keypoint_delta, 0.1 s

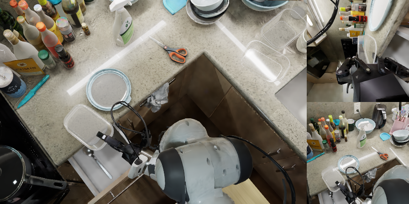R -202 1192 204, -87 5 49, 5 100 -1, 59. Camera 1258, 0 96 28, 100 0 0

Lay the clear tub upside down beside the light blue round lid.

R488507503506530501497449503
